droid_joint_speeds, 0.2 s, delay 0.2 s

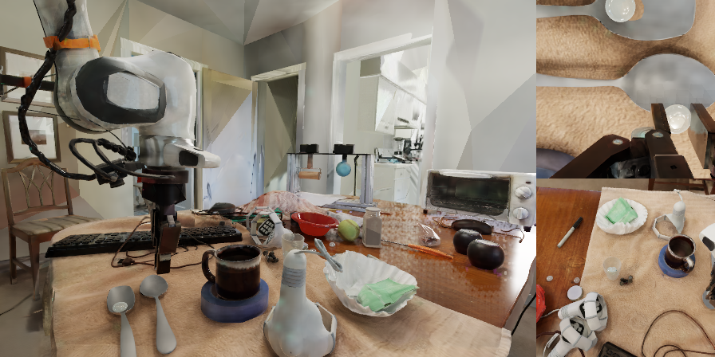R joints -1 -5 7 -168 1 161 15, 319 34 50, -6 0 -100, 18 98 -1, 16. Camera 159 -415 242, 66 74 -9, 75 -66 2

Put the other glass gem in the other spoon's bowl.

[-0.01, 0.01, 0.00, 0.00, -0.01, 0.01, 0.00, 1.00]
